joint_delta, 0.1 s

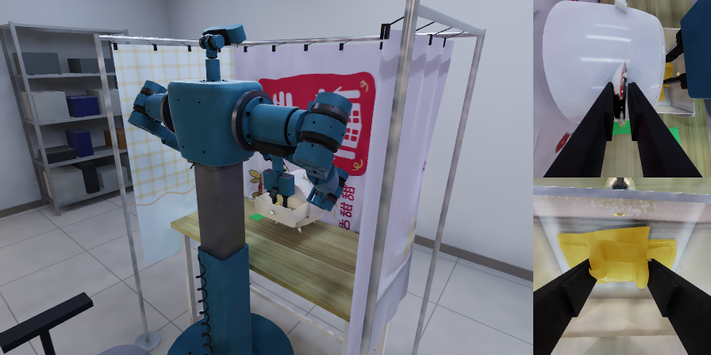R joints 146 -106 7 85 49 -103 94, 346 0 147, 12 1 -99, 0 100 1, 49. L joints 34 94 -49 -87 -58 100 25, 462 73 266, 0 -53 -85, -100 -1 1, 12. Camera -692 -782 750, 72 60 -34, 64 -77 0

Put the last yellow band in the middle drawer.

R498502498499498504497495 L499498498501500500500495
